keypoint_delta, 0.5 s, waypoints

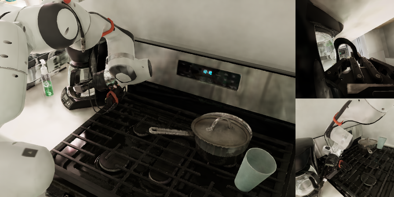R -307 646 1045, -92 36 16, -25 -20 -95, 15. Camera 778, 0 55 83, 100 0 0

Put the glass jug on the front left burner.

R495494502496496487503503515
